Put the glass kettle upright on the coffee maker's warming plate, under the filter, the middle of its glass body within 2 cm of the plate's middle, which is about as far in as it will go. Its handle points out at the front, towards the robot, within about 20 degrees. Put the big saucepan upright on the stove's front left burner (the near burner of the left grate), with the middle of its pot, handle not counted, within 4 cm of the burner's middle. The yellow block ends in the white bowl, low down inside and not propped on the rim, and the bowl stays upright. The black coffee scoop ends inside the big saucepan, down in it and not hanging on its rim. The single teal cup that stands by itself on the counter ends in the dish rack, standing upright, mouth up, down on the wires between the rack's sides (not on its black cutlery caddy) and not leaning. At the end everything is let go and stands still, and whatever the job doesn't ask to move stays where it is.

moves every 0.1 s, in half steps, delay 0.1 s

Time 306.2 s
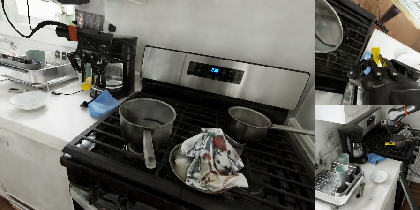C528 R442563391491600497401491492028e379462301

R417514512506500494490
R417516514506500494490
R407520517506500494490
R423516512504498494490
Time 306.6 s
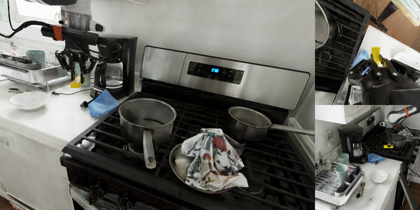C528 R432564394492600497401491492028e377462299

R421520512505498492490
R419522514507498492490
R409526517506500494490
R425522511506500494490
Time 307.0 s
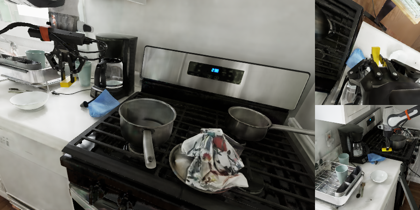C528 R421566398493600497401493491028e375461298

R423524511506500494490
R421526512506500494490
R411530516506500494490
R427524509506498494490
